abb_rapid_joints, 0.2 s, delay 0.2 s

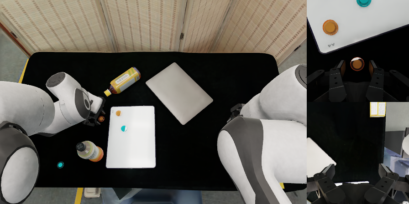R joints 0 -41 0 -155 1 113 45, 325 -247 297, -1 1 -100, -100 1 1, 85. L joints -1 20 4 -138 -24 152 86, 472 266 21, -5 -17 -98, -96 29 0, 47. Camera 183 -19 852, 41 3 -91, 3 -100 -2
T_ROB_R: MoveAbsJ [-0.3,-41.4,0.2,-154.6,1.1,112.7,45.0], vmax, fine, tool0;
T_ROB_R: g_MoveTo 84.9;
T_ROB_L: MoveAbsJ [-0.8,19.7,3.9,-138.1,-23.7,152.3,86.4], vmax, fine, tool0;
T_ROB_L: g_MoveTo 46.7;

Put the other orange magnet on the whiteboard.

T_ROB_L: MoveAbsJ [-0.8,19.9,4.0,-137.8,-23.4,151.8,86.1], vmax, fine, tool0;
T_ROB_L: g_MoveTo 2.8;
